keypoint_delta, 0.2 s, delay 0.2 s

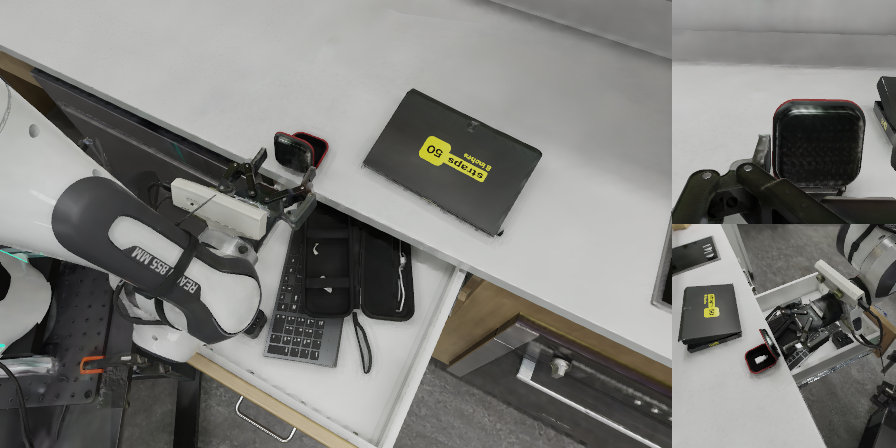R -82 593 405, 43 7 90, 90 -2 -43, 81. Camera 658, -1 90 44, 100 1 0

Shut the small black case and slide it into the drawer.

R503507516494503501503506499
